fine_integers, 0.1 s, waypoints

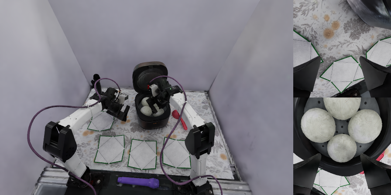R 422 -90 186, 36 35 -87, 71 -70 1, 92. L 360 164 141, 32 -32 -89, -46 -88 15, 92. Camera -72 -45 850, 66 4 -75, 7 -100 1
42249,-8953,18635,-26389,-11062,-7127,9168,35961,16365,14068,27632,-6271,5775,9200

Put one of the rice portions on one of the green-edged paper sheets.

42395,-8897,18235,-26403,-10947,-7096,9098,35964,16362,14084,27626,-6275,5781,9200
